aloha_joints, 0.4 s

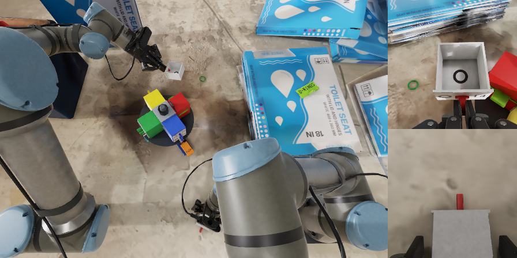R joints 7 -144 -143 30 112 -55, -18 -53 22, -41 20 -89, 43 90 0, 84. L joints -91 -127 -94 -62 48 109, 602 127 233, -19 -68 -71, -96 27 0, 8. Camera 75 7 945, 33 -1 -94, -1 -100 1
[-1.583, -2.215, -1.636, -1.083, 0.840, 1.908, 0.09, 0.130, -2.505, -2.489, 0.523, 1.954, -0.957, 0.96]

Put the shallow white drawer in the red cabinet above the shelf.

[-1.583, -2.215, -1.636, -1.083, 0.840, 1.908, 0.00, 0.132, -2.509, -2.486, 0.524, 1.953, -0.954, 0.91]
